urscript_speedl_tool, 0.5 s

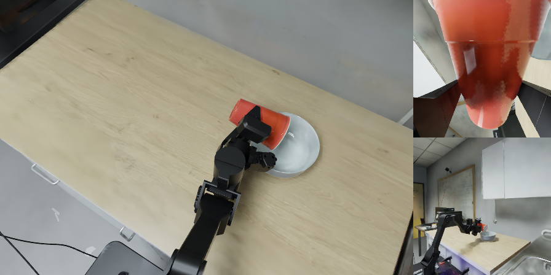R 102 612 399, 36 2 93, -27 96 8, 71. Camera 756, 0 87 49, 100 0 0

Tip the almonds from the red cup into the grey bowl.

speedl(in_tool([0.052, -0.056, 0.006, 0.06, 0.10, 0.78]), a=5)
rq_move(50)
